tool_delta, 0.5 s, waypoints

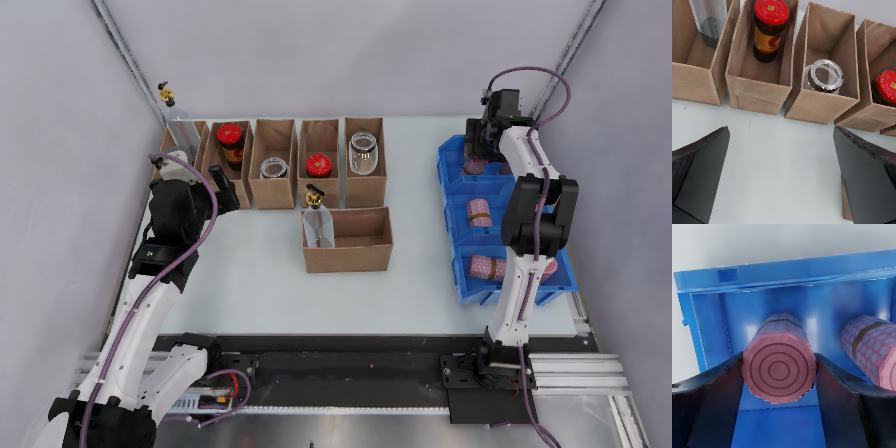R 368 850 708, 6 82 57, 99 0 -10, 56. L -279 689 493, -6 31 95, 97 -20 12, 88. Camera 951, -2 86 51, 100 2 0

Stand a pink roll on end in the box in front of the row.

R549478369502506499488 L500500500
